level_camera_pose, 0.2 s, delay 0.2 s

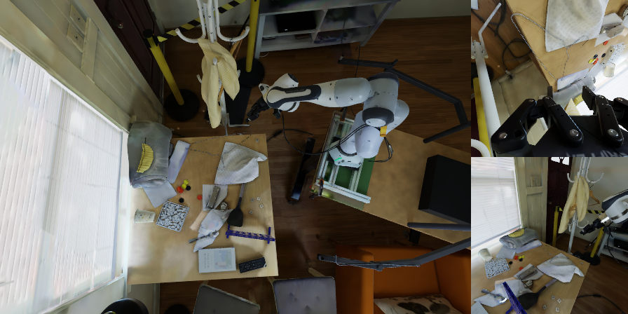R 74 1287 556, -61 74 -28, -19 -48 -86, 51. Camera 1552, 0 97 24, 100 0 0
R518822389439574472481452414051

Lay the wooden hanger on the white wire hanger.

R523807397424559473471431434058
